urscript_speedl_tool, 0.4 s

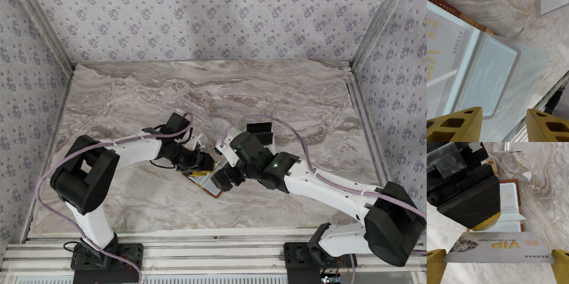R 33 841 396, -49 78 40, 66 3 75, 85. L -24 907 411, 70 70 -13, 70 -71 -9, 33. Camera 970, -1 87 50, 100 1 0

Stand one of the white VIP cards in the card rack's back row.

speedl(in_tool([0.041, 0.104, -0.045, -0.22, -0.37, 0.52]), a=5) # right
rq_move(32) # right
speedl(in_tool([-0.013, 0.020, 0.010, 0.00, -0.01, 0.01]), a=5) # left
rq_move(179) # left
